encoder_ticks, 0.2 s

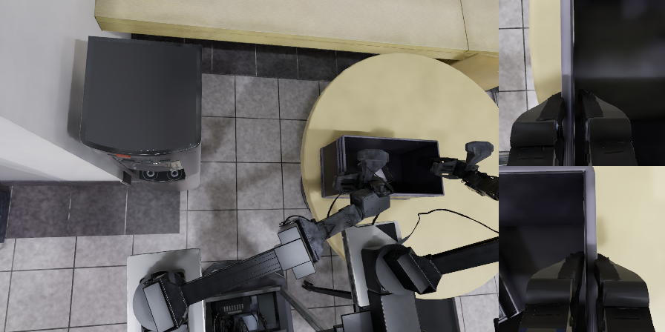R joints -61 37 21 75 30 -122, 302 -636 172, 57 -7 -82, -10 -99 1, 4. L joints -75 69 -54 30 65 -78, 268 -279 173, 46 -6 -89, -9 -100 2, 7. Camera 164 201 1048, 17 -19 -97, -9 -98 17
1354,2469,2286,2904,2386,665,4,1197,2839,1431,2386,2784,1166,7

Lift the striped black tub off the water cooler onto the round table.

1367,2480,2276,2920,2381,656,0,1203,2837,1433,2384,2783,1165,0
